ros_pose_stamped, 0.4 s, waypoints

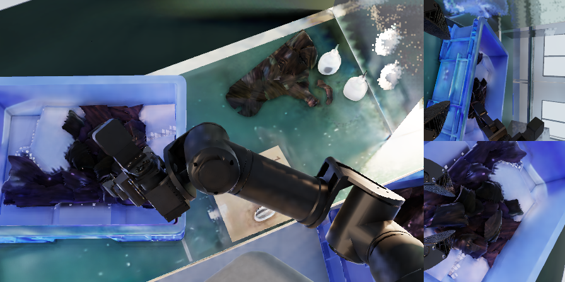R 470 54 93, 52 21 -83, 37 -93 -1, 55. L 259 232 190, 95 -12 -29, -12 -99 3, 92. Camera 134 2 1101, 30 -12 -95, -38 -93 0
right_pose: {position: {x: 0.4695, y: 0.0538, z: 0.0934}, orientation: {x: -0.939, y: -0.179, z: -0.286, w: 0.058}}
right_gripper: {position: 0.0550}
left_pose: {position: {x: 0.2586, y: 0.2321, z: 0.1903}, orientation: {x: 0.802, y: -0.039, z: 0.594, w: 0.047}}
left_gripper: {position: 0.0924}

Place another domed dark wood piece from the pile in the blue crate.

right_pose: {position: {x: 0.4758, y: 0.0319, z: 0.1583}, orientation: {x: -0.921, y: -0.177, z: -0.341, w: 0.069}}
right_gripper: {position: 0.0558}
